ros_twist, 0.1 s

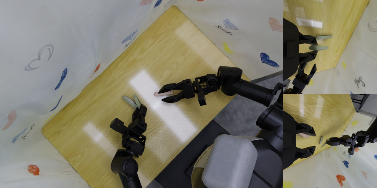R 373 -111 86, 56 77 -31, 73 -27 63, 45. L 419 0 84, 40 -64 -66, -17 -76 63, 25. Camera 359 62 1412, 7 -9 -99, -76 -65 0

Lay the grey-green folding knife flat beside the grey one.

right_twist: {linear: {x: -0.007, y: -0.035, z: -0.045}, angular: {x: -0.05, y: 0.58, z: -0.37}}
right_gripper: {position: 0.046}
left_twist: {linear: {x: 0.034, y: -0.036, z: -0.033}, angular: {x: 0.46, y: -0.25, z: 0.22}}
left_gripper: {position: 0.003}
